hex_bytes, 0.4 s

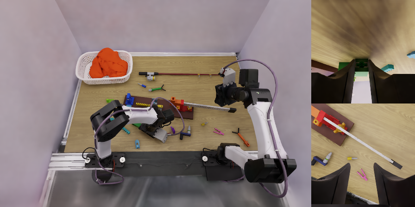R 321 722 435, -27 77 58, 90 -1 43, 43. L -71 924 364, -22 97 12, -48 0 -88, 24. Camera 938, 0 87 49, 100 -1 0

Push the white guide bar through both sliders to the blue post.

8008008008008008007E67E17FF7A67E67DF807FFF
